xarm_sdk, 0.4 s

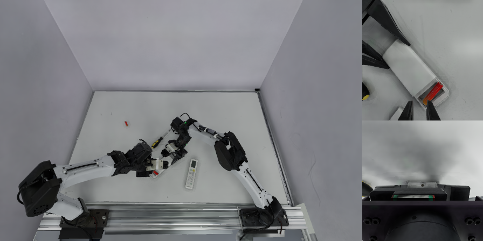R 281 33 15, -50 56 -66, -73 -68 -2, 54. L 215 105 75, 24 -41 -88, -97 0 -26, 17. Camera -116 -25 964, 56 -1 -83, -1 -100 0
right.set_servo_cartesian([281.2, 33.0, 15.0, -178.3, 48.8, -46.0])
right.set_gripper_position(477)
left.set_servo_cartesian([214.6, 105.5, 75.4, -163.5, -23.6, -96.6])
left.set_gripper_position(150)

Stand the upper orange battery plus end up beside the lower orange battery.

right.set_servo_cartesian([282.9, 32.2, 13.1, -178.0, 48.5, -46.3])
right.set_gripper_position(113)
left.set_servo_cartesian([200.8, 105.2, 65.1, -168.2, -6.1, -113.6])
left.set_gripper_position(143)
